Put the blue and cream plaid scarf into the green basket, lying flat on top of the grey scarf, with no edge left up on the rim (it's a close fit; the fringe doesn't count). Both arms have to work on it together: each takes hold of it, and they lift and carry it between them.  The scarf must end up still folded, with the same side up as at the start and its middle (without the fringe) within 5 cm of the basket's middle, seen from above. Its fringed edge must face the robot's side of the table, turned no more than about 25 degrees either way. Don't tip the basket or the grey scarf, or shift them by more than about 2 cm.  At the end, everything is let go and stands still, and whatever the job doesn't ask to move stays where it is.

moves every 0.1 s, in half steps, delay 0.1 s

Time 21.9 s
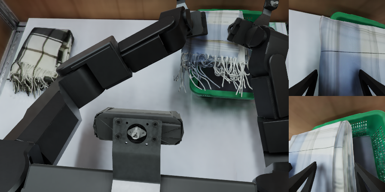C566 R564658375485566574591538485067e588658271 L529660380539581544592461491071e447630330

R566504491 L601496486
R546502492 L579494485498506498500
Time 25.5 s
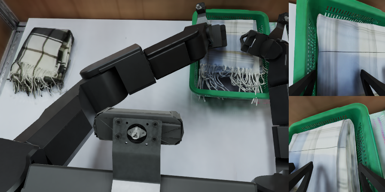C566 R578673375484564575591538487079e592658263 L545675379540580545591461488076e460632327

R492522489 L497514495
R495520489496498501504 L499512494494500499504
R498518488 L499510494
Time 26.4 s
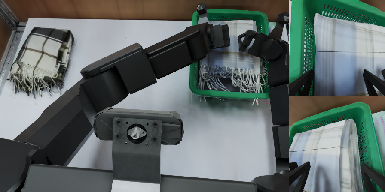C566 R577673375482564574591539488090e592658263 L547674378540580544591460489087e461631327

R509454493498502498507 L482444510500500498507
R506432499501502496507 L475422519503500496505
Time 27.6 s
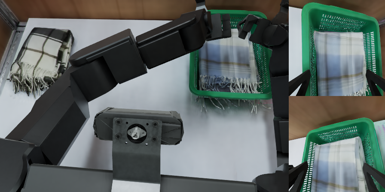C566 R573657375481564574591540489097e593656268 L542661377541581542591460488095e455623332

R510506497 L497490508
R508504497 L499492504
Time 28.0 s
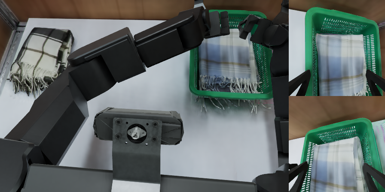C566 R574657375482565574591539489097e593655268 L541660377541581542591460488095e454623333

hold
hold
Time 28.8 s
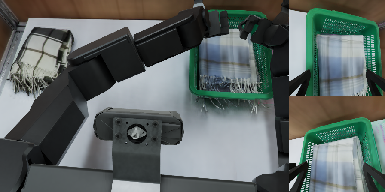C566 R574657375482565574591539488097e593655268 L541660378541581542591460488095e454623333

hold
hold
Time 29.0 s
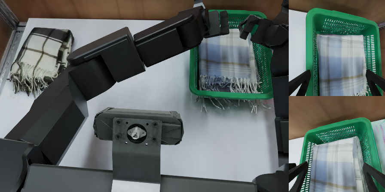C566 R574657375482565574591539488097e593655268 L541660378541581542591460488095e454623333

hold
hold
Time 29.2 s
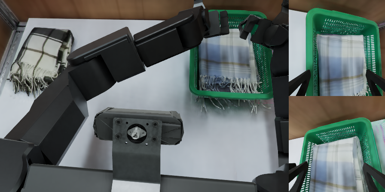C566 R574657375482565574591539488097e593655268 L541660378541581542591460488095e454623333

hold
hold
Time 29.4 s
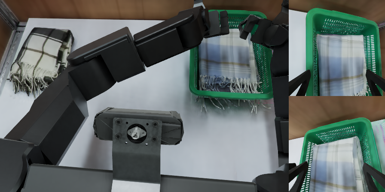C566 R574657375482565574591539488097e593655268 L541660378541581542591460488095e454623333

done
